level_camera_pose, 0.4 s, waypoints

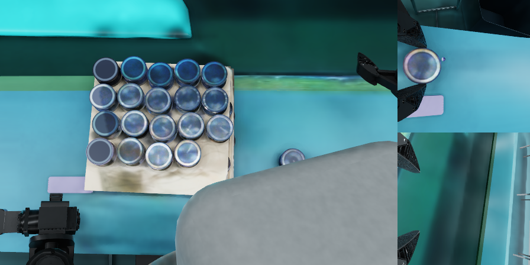R 402 774 352, -23 57 79, 96 0 29, 92. L -346 905 -32, -35 94 -1, 0 1 100, 61. Camera 948, 0 98 19, 100 0 0
R600693338477557579596500529092 L414726242465594499500501600061

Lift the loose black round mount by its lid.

L411706252460590516528495596040
